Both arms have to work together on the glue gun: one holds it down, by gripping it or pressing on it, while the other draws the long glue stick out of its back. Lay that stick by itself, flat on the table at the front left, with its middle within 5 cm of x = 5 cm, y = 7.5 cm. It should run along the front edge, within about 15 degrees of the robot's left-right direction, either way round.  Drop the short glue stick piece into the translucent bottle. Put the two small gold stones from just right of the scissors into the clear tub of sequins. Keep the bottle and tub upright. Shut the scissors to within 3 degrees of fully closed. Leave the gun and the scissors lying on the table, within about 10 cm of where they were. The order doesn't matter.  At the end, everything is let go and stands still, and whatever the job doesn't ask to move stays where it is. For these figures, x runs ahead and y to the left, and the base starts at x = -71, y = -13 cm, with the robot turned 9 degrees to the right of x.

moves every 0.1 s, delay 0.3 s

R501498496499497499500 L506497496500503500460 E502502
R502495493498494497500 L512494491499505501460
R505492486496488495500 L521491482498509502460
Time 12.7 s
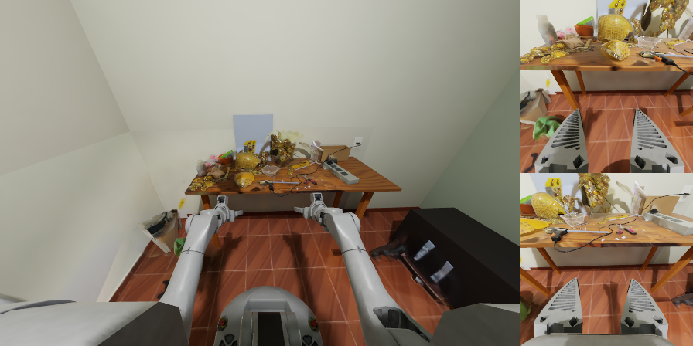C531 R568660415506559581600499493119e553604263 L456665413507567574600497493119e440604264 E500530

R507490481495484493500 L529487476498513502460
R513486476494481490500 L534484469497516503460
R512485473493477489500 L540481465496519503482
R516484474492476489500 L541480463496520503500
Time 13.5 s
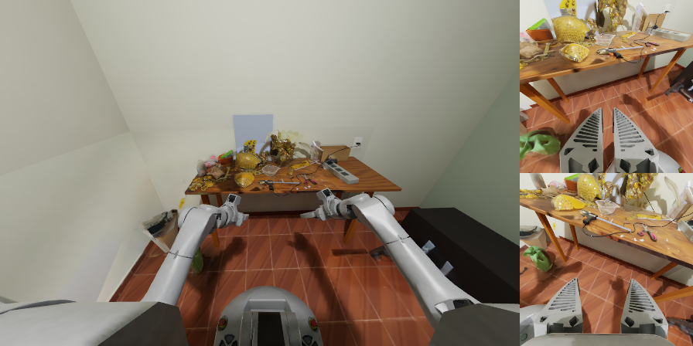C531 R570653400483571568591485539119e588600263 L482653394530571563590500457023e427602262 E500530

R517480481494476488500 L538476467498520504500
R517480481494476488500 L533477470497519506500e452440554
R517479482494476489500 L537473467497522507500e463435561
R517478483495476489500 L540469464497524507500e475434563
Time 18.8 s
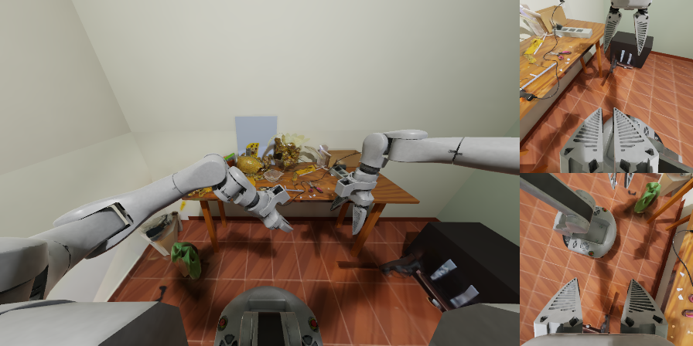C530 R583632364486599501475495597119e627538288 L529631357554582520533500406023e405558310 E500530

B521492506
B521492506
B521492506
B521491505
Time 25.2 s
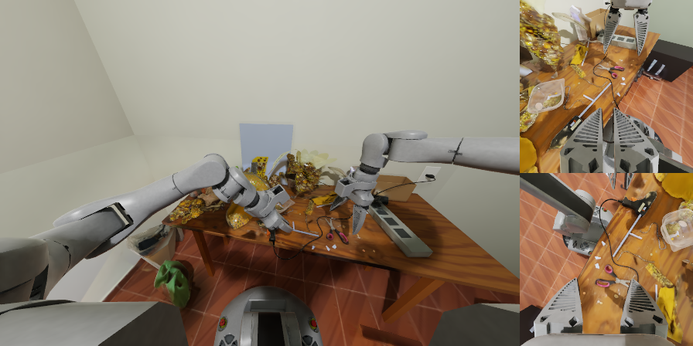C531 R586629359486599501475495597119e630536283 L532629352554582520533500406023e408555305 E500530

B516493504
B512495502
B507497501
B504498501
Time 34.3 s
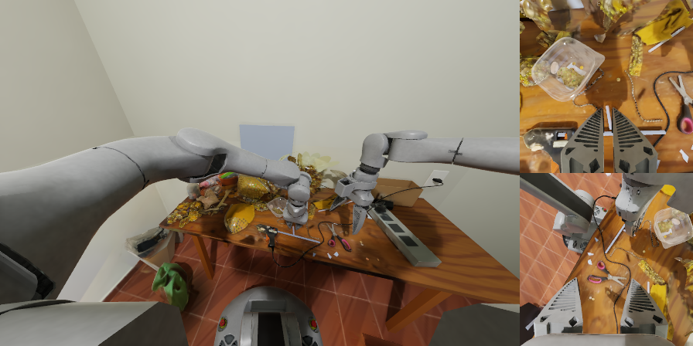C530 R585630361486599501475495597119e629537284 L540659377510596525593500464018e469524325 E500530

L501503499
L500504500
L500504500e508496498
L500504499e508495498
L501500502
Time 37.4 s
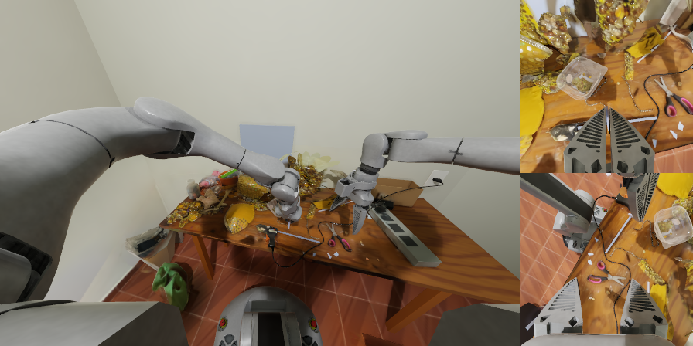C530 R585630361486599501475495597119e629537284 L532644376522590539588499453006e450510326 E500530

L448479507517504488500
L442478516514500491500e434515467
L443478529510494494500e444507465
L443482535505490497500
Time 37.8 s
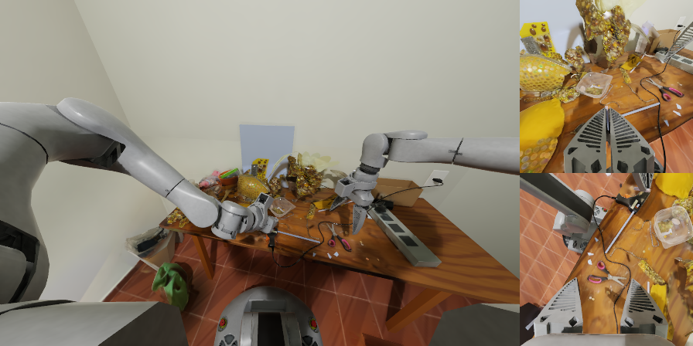C530 R585630361486599501475495597119e629537284 L515637373545568558579500439005e422512321 E500530

L444482539503490499500
L445481540503490499500e468497467
L445482540503489499500e468502465
L443485537502489500500
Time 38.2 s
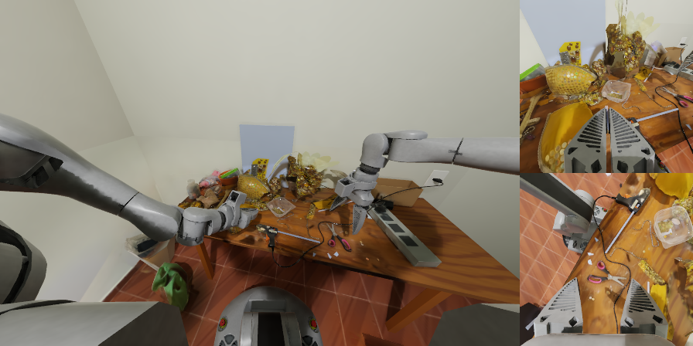C530 R585630361486599501475495597119e629537284 L493630383545558568583501444005e402515308 E500530

L444485536501489500500
L445483537502489500500
L445483537502490500500e488500482
L445485536502490500500e490501485
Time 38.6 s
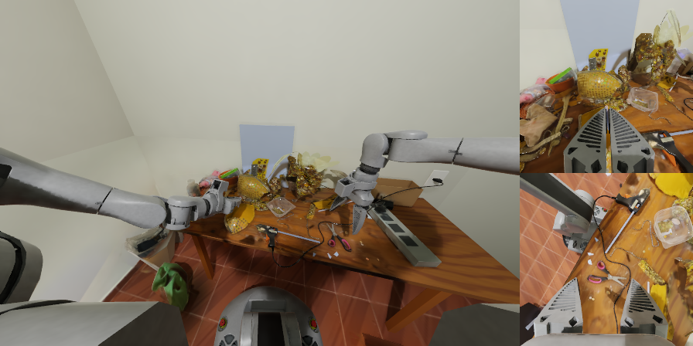C530 R585630361486599501475495597119e629537284 L471624397535556575590501457005e392514297 E500530

L443486535502489499500
L445486535501490499500
L452486532501491500500
L458487528502492501500
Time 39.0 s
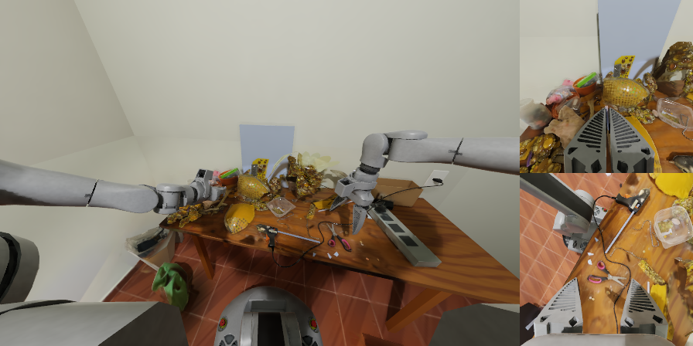C530 R585630361486599501475495597119e629537284 L449618412524555580595501470005e388513291 E500530

L471491520501495500500
L481494514501497500500
L490497507
L497498503
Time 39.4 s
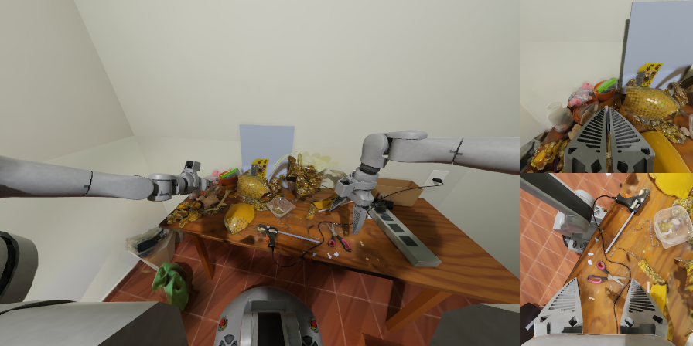C530 R585630361486599501475495597119e629537284 L431613423515553583598501482005e388512291 E500530

L499498502
L499498502
L499498502
L499498502
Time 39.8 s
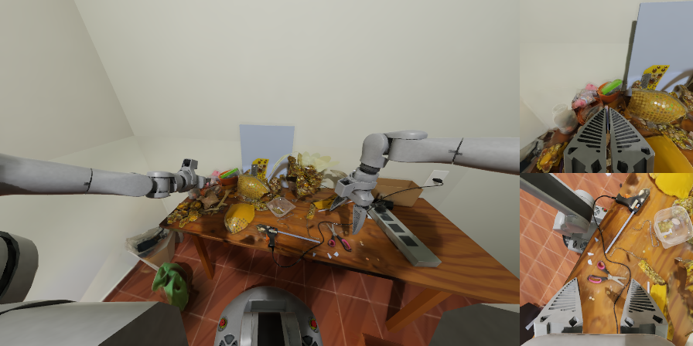C530 R585630361486599501475495597119e629537284 L428612426513553584599501483005e388511291 E500530

L499499501
hold
Le502497503
L492499505502498500500
L485497511505497500500
L470501517509495500500
L460502522512493501500
L451505526515492501500
L446506528516491501500
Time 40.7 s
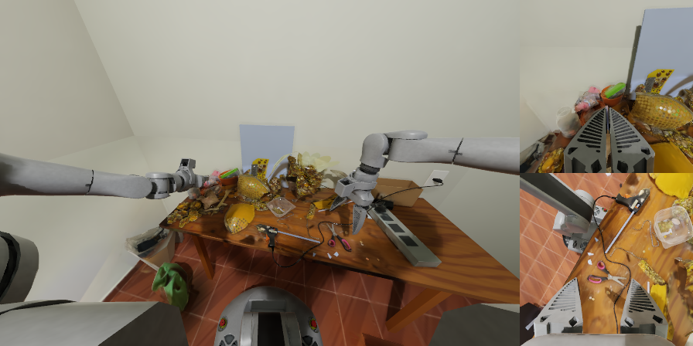C530 R585630361486599501475495597119e629537284 L424611428512550586599501486005e389512292 E500530

L448511525515491501500
L453512522513492500500
L467517515509495500500e518545516
L477521510506496501500e517542511
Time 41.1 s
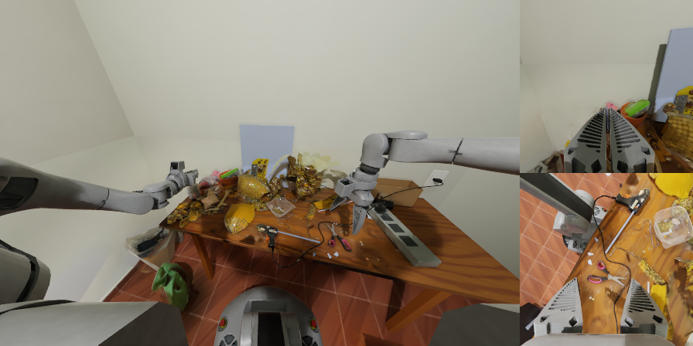C530 R585630361486599501475495597119e629537284 L401606442499526596600503500005e394525301 E500530

L486531503503498501500
L495534500
L500530498
L502525498
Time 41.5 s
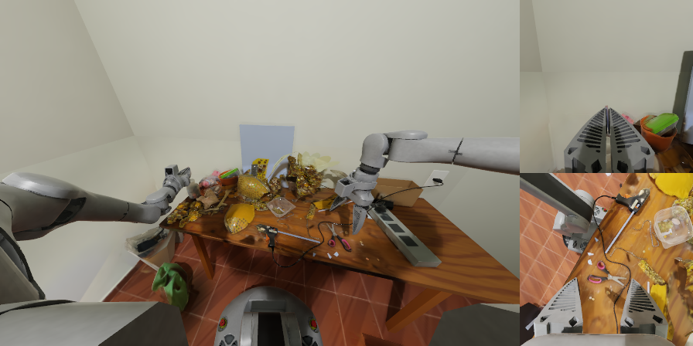C530 R585630361486599501475495597119e629537284 L387608450491512599600502509005e401541307 E500530

L503515499
L503507499
L502501500
hold
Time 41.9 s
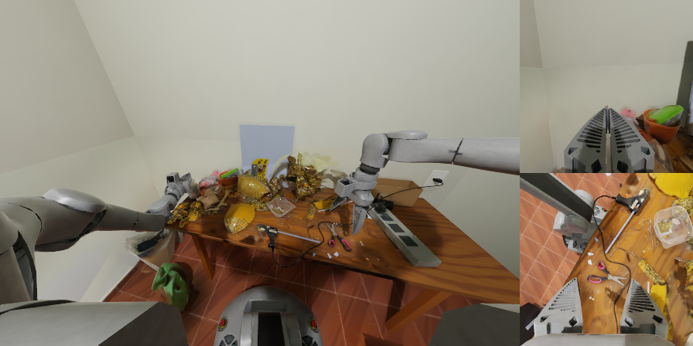C530 R585630361486599501475495597119e629537284 L386618450491512599600503509005e406550309 E500530

hold
L501501500500499500526
L501501500500499500526
L501501500500500500515
hold
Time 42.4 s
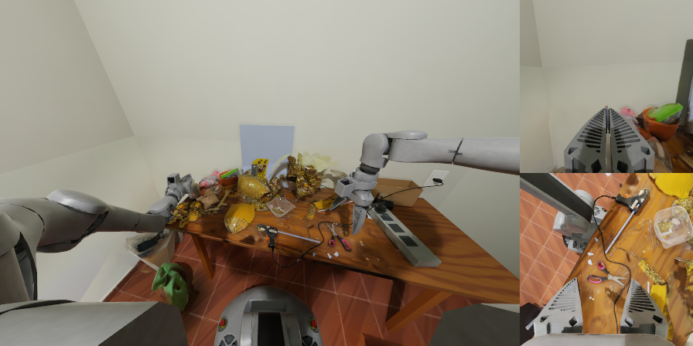C530 R585630361486599501475495597119e629537284 L386619450491512599600503509010e407551309 E500530

hold
hold
hold
L501495494
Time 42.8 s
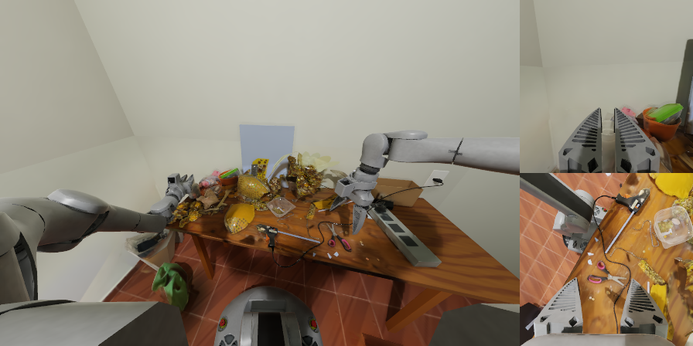C530 R585630361486599501475495597119e629537284 L387619450491512599600502509029e407551309 E500530

L502490487
L510482478498505501500
L518478470495509501500
Re500489503 L526481469490515501500
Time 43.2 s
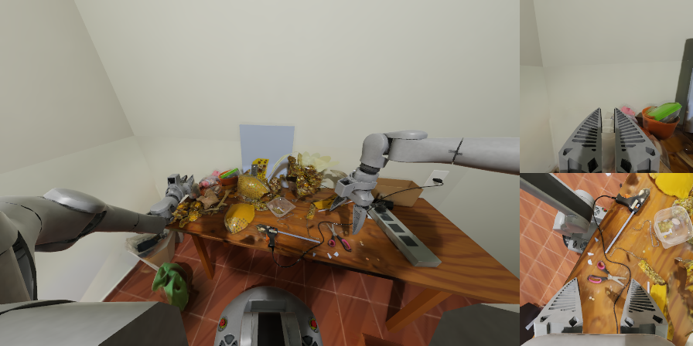C530 R585630361486599501475495597119e629537284 L387619448491513599600503509029e404548308 E500530

Re500486503 L535485471487520502500
R499490510 L537487472487522503500
R499497503 L539488472487523503500
L540492472487523504500
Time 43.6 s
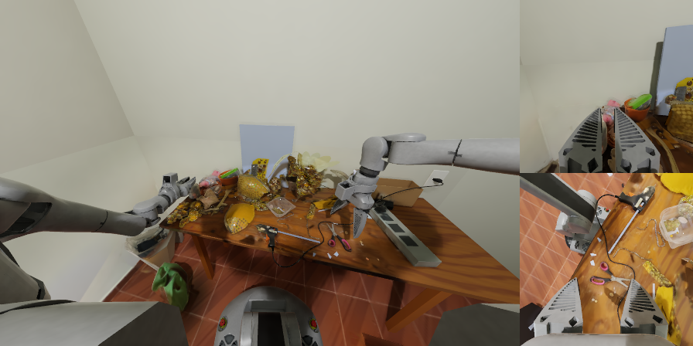C530 R585633358486599499475497597119e629536284 L397616437505522597600505494029e393535300 E500530

R501502499 L541495472488523505500
R500502499500496500487e499486503 L542501470489523507500
R499503499500492500487e499485503 L542505469489524508500
R499498506502485500494 L543510468490525509500
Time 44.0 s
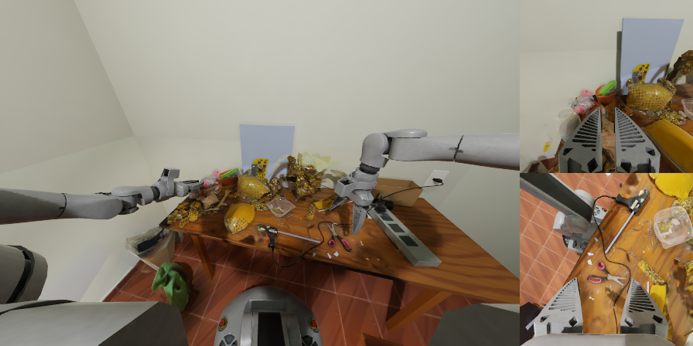C530 R585630361486599501474495597119e629533285 L419615421539544581589505455029e384521286 E500530

R500506500501480500500 L542514469491525510500
R501513494501476499500 L543518468492525511500
R501516491500472499500 L543520468492526511500
R501516490500471499500e495491510 L545523469493526510500
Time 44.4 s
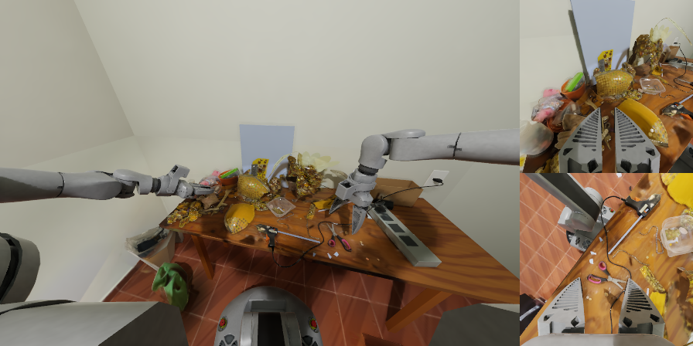C530 R584632360486599499460495591105e628530286 L438619406557560556567505426029e386514288 E500530

R501516491500471499500e495490511 L548525471494527510500
R500508499502470500500 L552527473496528509531
R500512495501470500500 L554528476497528507531e537515540
R500514491499472499500 L556531478497528506516e541524539
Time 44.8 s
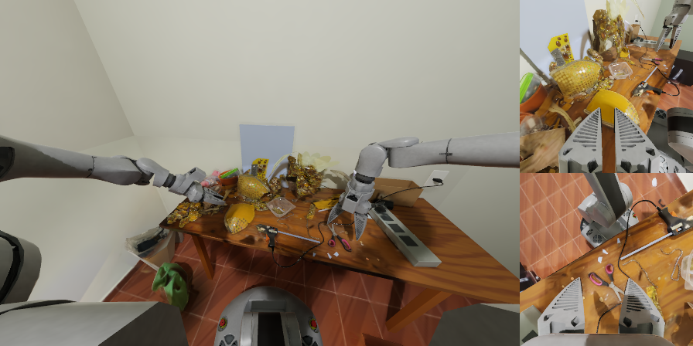C530 R585639355488599494427496569105e627530288 L457628392563573526535504406029e395511300 E500530

R499514492499473499500 L554536479497527505500
R499521493500479500500 L549534482498524504500
R499528493500484500500 L544529486499522503500
R500527494499492500500 L532520491500516502500
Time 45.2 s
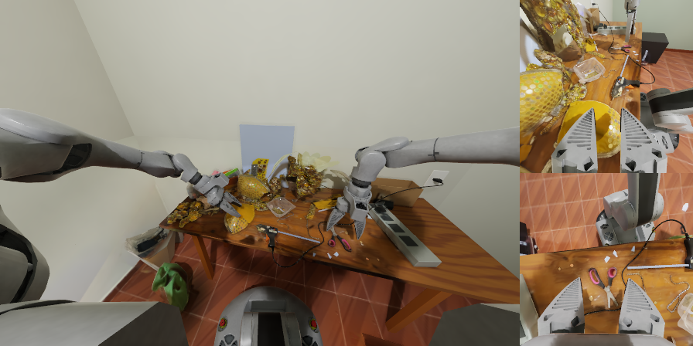C530 R585643354493599492406496533105e625530293 L478638383561580500496502400059e410515315 E500530

R499522495499497500500 L522515493500510501500
R501512498 L511508496499505501500
R500505500 L504504498
R501501502 L501502499
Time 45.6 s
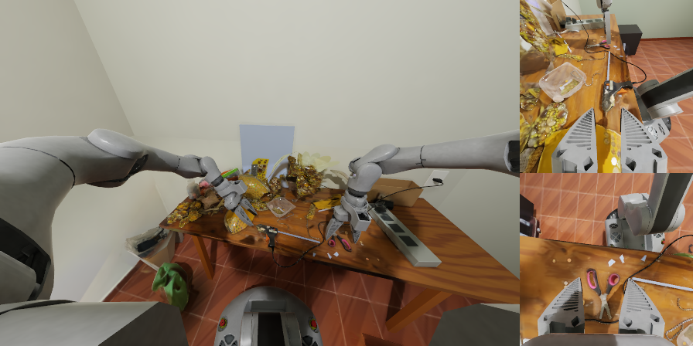C530 R585653352494599491401496514105e623533296 L493647378556581484470501404059e427525324 E500530

hold
hold
hold
hold
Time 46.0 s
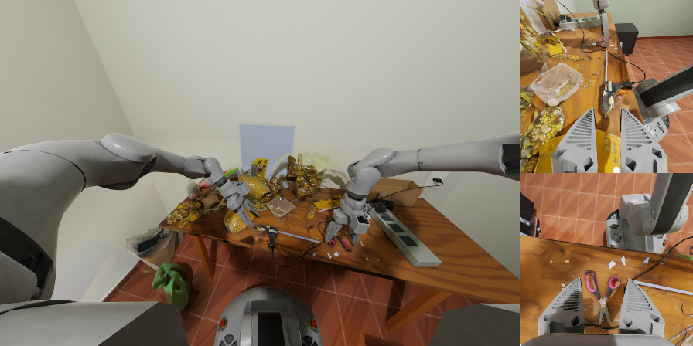C530 R585655351494599490401496513105e622534296 L495648377554582482468500405059e431528325 E500530

hold
hold
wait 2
R501506499
R502511499
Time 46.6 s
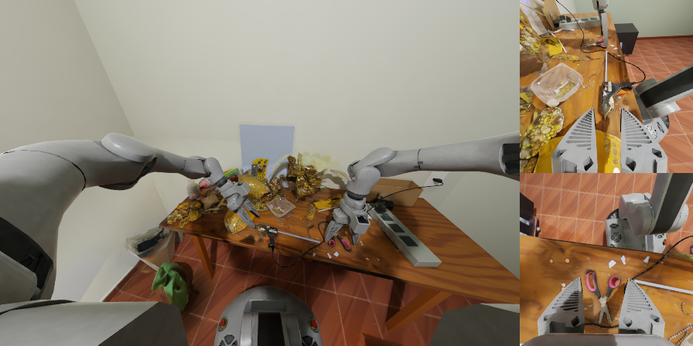C530 R585655351494599491401496514105e622534296 L495648377555582482467500405059e431528325 E500530

R501512498
R500511497
R500508498
R500506498
R500503499499500500478
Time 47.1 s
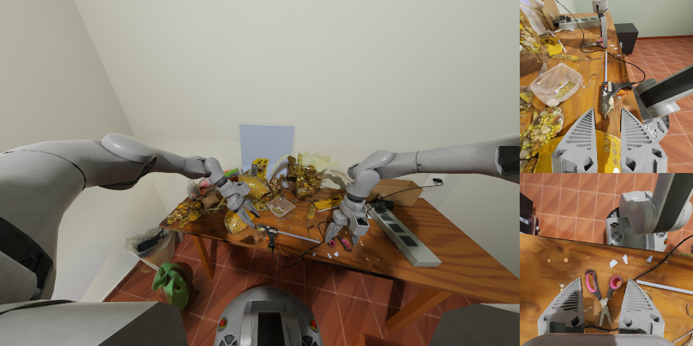C530 R586657352494599491401496514105e622535296 L495648377554582481467500405059e431528325 E500530

R499500499499500500478
R499499498499500501466
R499500497499499501477
R504500496499499500490
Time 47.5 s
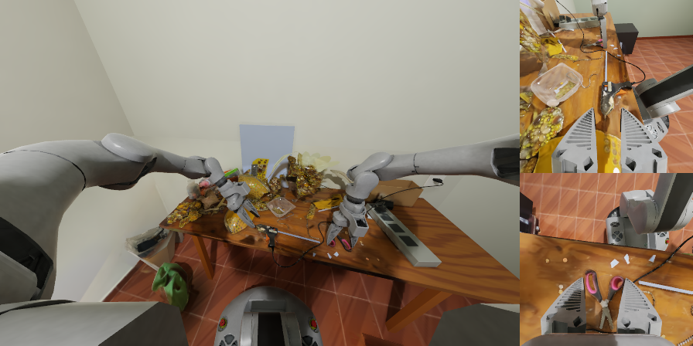C530 R586659352495599491401496514087e622535297 L495648377554582481467500405059e431528325 E500530

R509500495499500500492
R511500495500500500492
R508500496500500500492
R504499495
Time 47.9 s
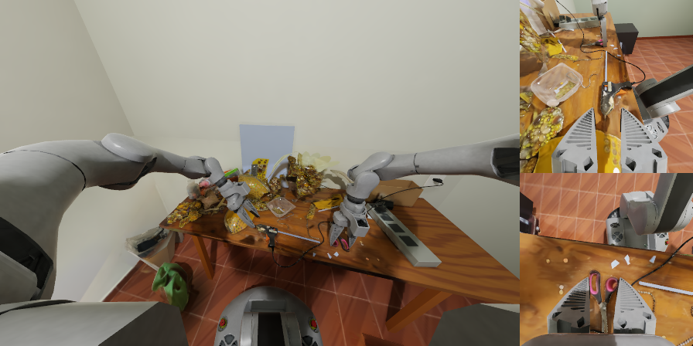C530 R587659351494599491401496514067e622535296 L495648377554582481467500405059e431528325 E500530

R504499495
R504500496
R504500496
R505500496
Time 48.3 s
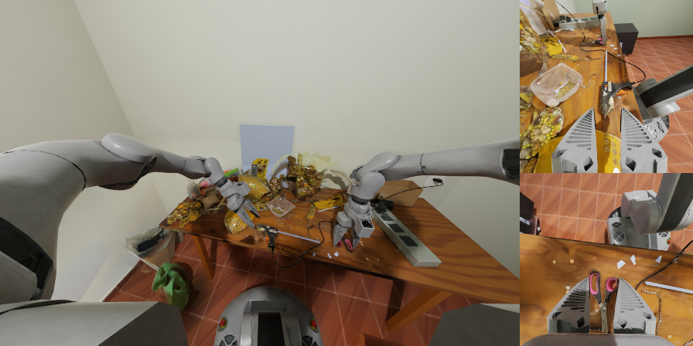C530 R591659351495599491401496514067e623535295 L495648377554582481467500405059e431528325 E500530

R506500496
R504500497
R501500497
R500500498
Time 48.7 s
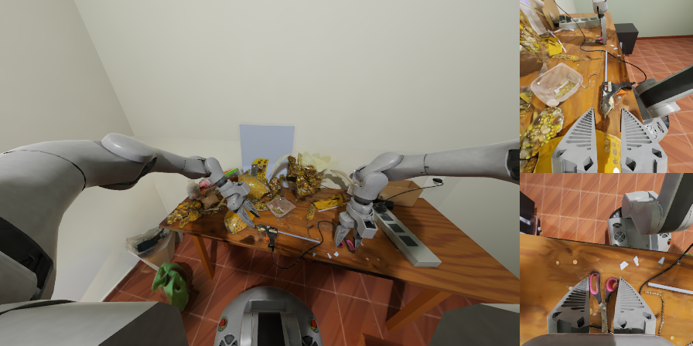C530 R592659350495599491401496514067e624535294 L495648377554582481467500405059e431528325 E500530

R500500498
R500500498
R500500498
hold
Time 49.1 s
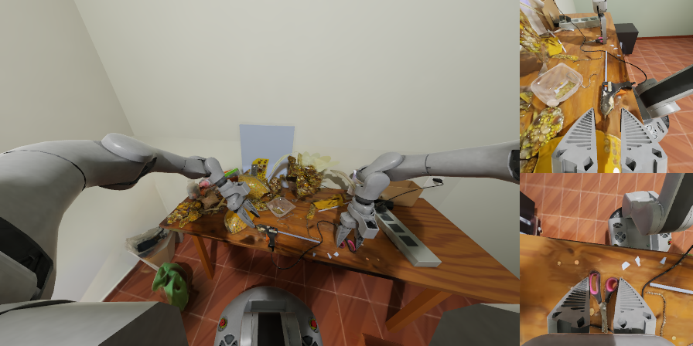C530 R593659350495599491401496514067e624535293 L495648377554582481467500405059e431528325 E500530

hold
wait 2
R500500500500500500518
R500500500500500500518
R499500500500500500512
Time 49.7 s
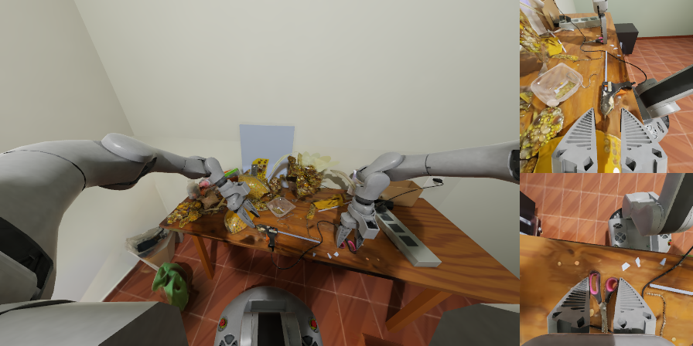C530 R593659349494599491401496514067e624535293 L495648377554582481467500405059e431528325 E500530

hold
hold
hold
hold
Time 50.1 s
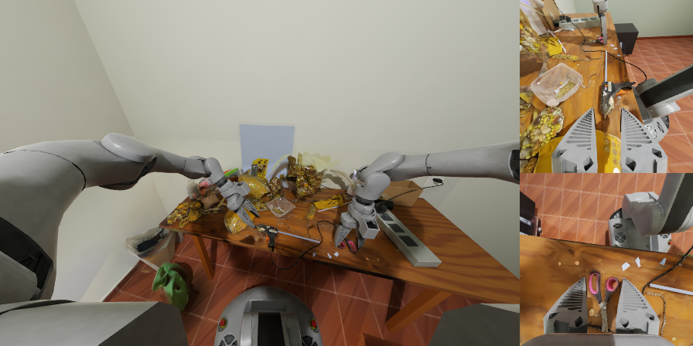C530 R593659349494599491401496514083e624535293 L495648377554582481467500405059e431528325 E500530

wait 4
R500494500
R500487500
R505483511501502500460
R511482521502504500460
R518489534503507500460
R520495542504509500479
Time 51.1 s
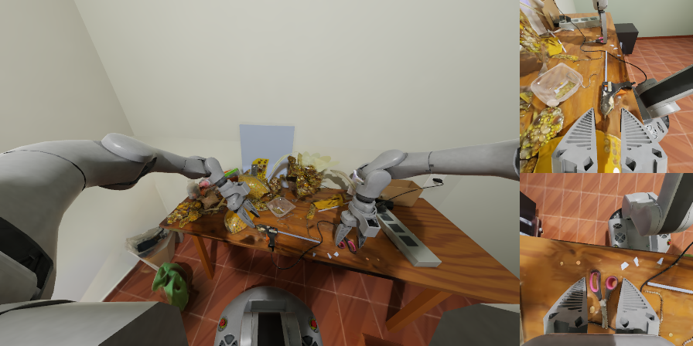C530 R593656350494599491401496515074e624534293 L495648377554582481467500405059e431528325 E500530

R516503534503507499488
R511508526502505499500
R505512514501503500500
R502515506
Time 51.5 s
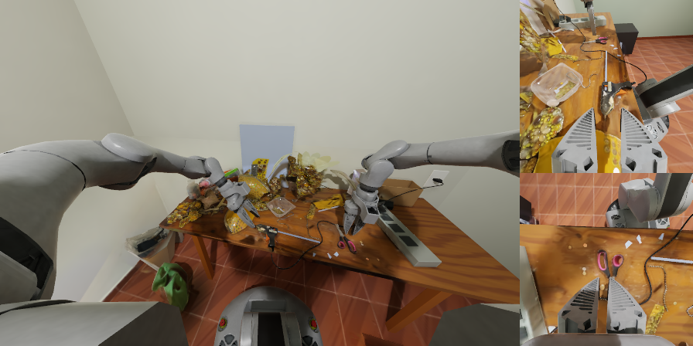C530 R601652363495600496403496524019e622534297 L495648377554582481467500405059e431528325 E500530

R500510502
R499504501
R499501502
R499500502
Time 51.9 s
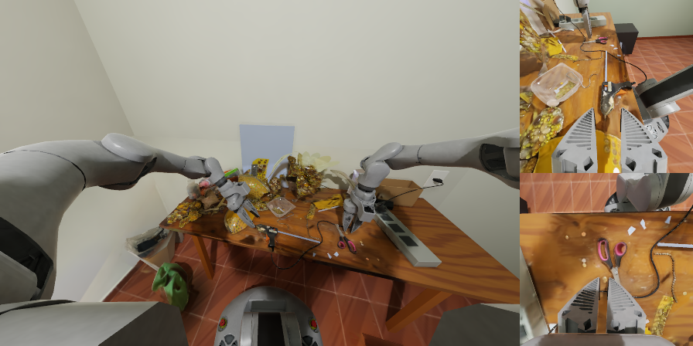C530 R603656368495600498404496528019e619536300 L495648377554582481467500405059e431528325 E500530

R499500502
R499500502
hold
hold
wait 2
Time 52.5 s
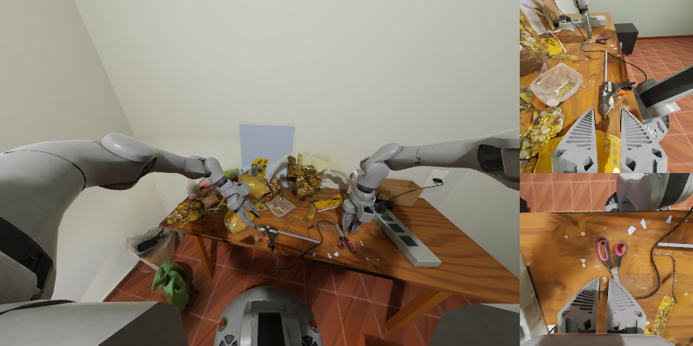C530 R603657368495600498404496528019e618537301 L495648377554582481467500405059e431528325 E500530

R500505501
R501509501
R501509500
R500508500
R500505500
R500503500
R500502500
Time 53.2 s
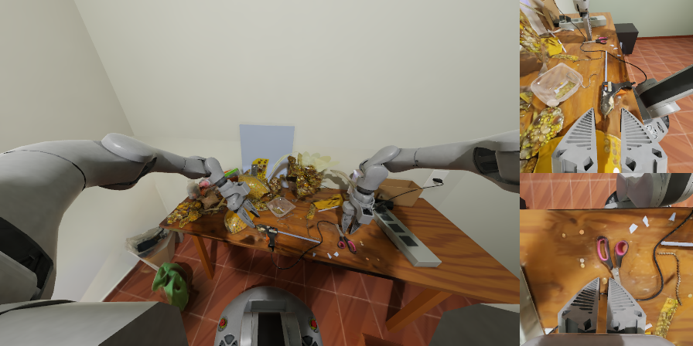C530 R603659369495600498404496528019e618538301 L495648377554582481467500405059e431528325 E500530

R500502501
R500502500
R500502500
R501502500
R501502500
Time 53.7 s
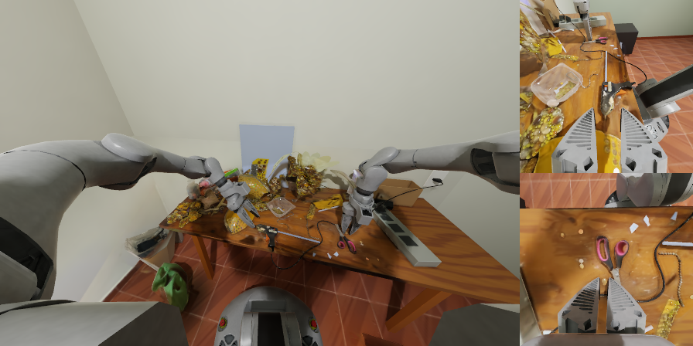C530 R603660369495600498404496528018e618538301 L495648377554582482467500405059e431528325 E500530

R501502500
R501502500
R501502500
R501502500
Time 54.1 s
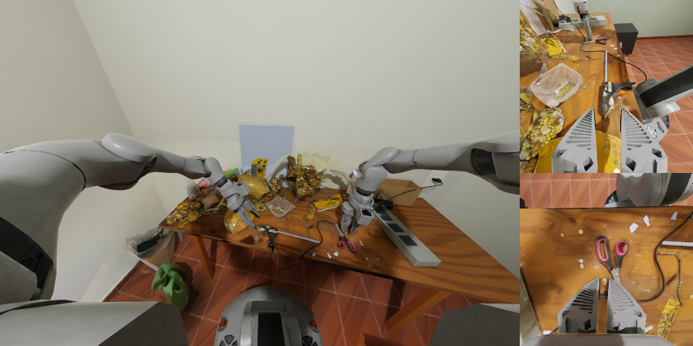C530 R603660369495600498404495528018e618538301 L495648377554582482467500405059e431528325 E500530

R501502499
R501502499
R502502499 B500500505
R502502499
R502502499
R502502499
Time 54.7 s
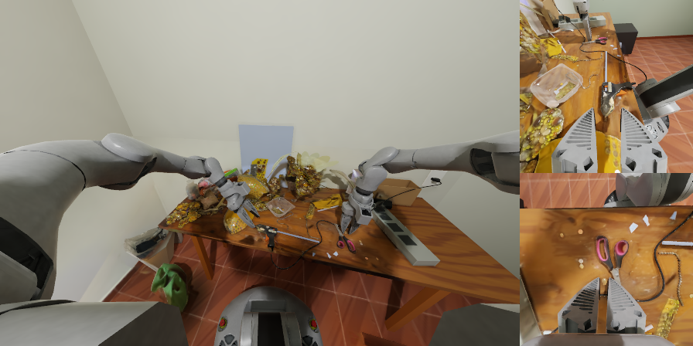C530 R603660369494600498404495528018e618538302 L495648377554582482467500405059e431528325 E500530

R501502499
R501502500
R501501500
hold
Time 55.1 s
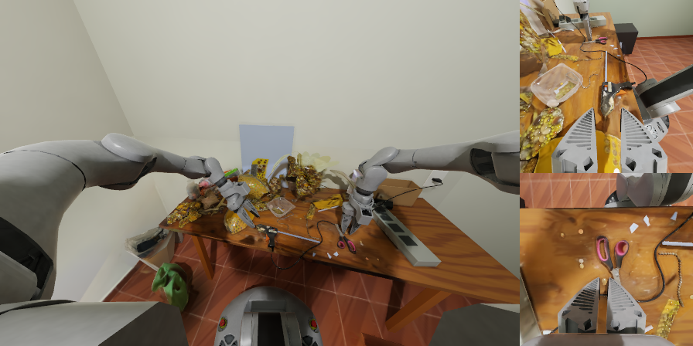C530 R603660369495600498404496528018e618538302 L495648377554582482467500405059e431528325 E500530

hold
R500501500501501500490
R500501500501501500490
R500501500500500500494
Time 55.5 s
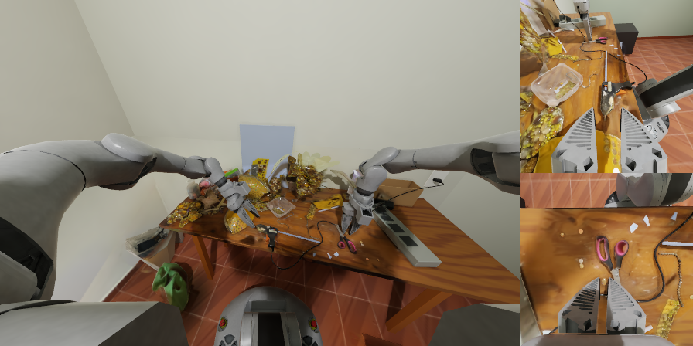C530 R603660369495600498404496528018e618538301 L495648377554582482467500405059e431528325 E500530

hold
hold
hold
hold
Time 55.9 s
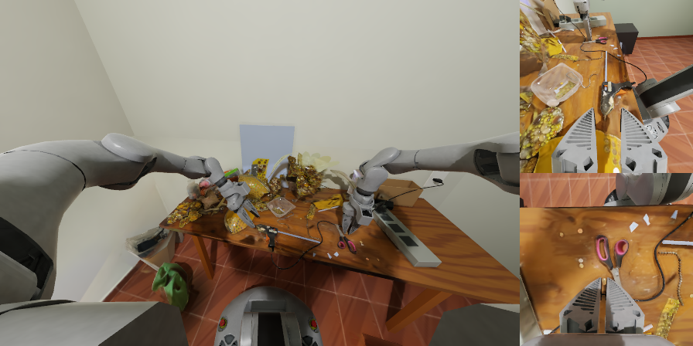C530 R603660369495600499404495528010e618538301 L495648377554582482467500405059e431528325 E500530

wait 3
R500492499
R500484499
R494468503500503502500
R489458506499506503500
R476467513498514507500
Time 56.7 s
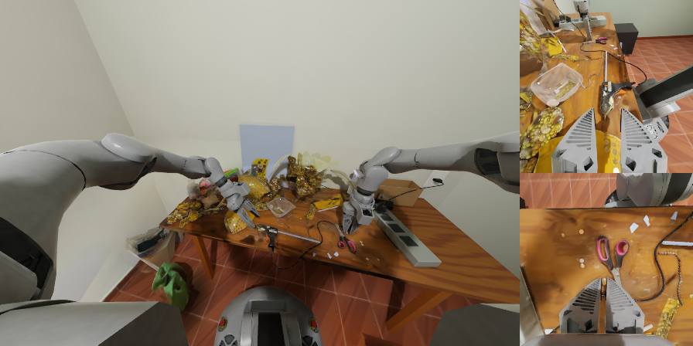C530 R603659369495600498404496528010e618537301 L495648377554582482467500405059e431528325 E500530

R465481519497522510500
R464493520497525510500
R465499518496525510500
R467501516496526510500
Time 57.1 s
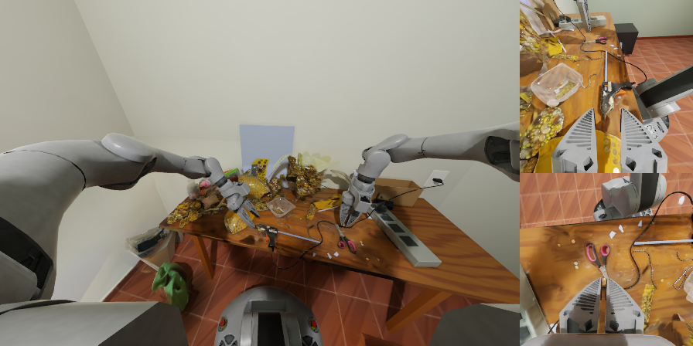C530 R594646371486599497410488543010e619533301 L495648377554582482467500405059e431528325 E500530

R467501516496526510500
R465499515496526511500
R466499514495526512500
R466499514495526512500
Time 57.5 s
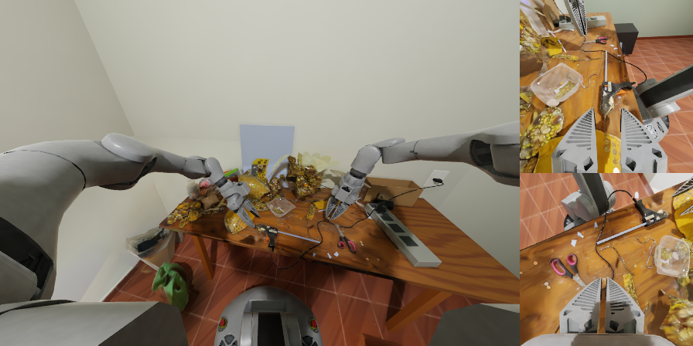C530 R579644379469595500435479573010e616535303 L495648377554582482467500405059e431528325 E500530

R466500515496526511500
R466499515496526511500
R466498514496526512500e506511492
R466499514496525512500e505512492
